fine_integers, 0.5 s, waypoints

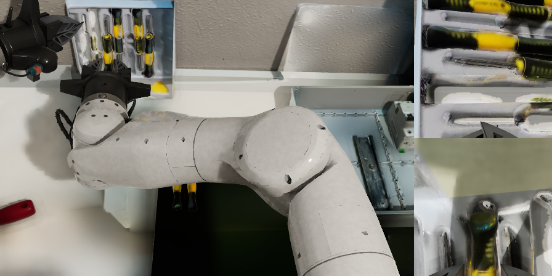R 629 66 108, 92 1 -39, 1 100 6, 21. L 644 116 187, 66 -67 -33, -36 10 -93, 0. Camera -5 -7 922, 50 -10 -86, -5 -99 9
62927,6637,10840,466,19752,500,2075,64365,11580,18732,-10750,20500,-15809,0

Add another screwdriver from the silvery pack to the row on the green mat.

62941,6735,10711,467,19749,516,0,64692,11979,18931,-10739,20466,-15813,20
